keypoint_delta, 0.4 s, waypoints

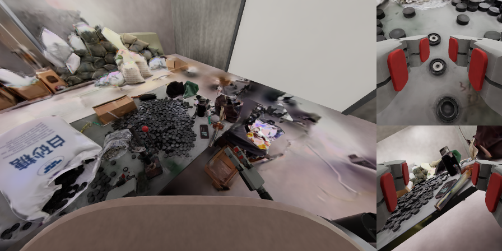R 310 691 378, -39 -10 92, 76 53 38, 106. L -445 781 238, -43 60 68, 86 3 52, 37. Base. Camera 823, -1 75 66, 100 1 0

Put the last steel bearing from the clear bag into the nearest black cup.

R500500500 L500488500496499498504499503 B500500500
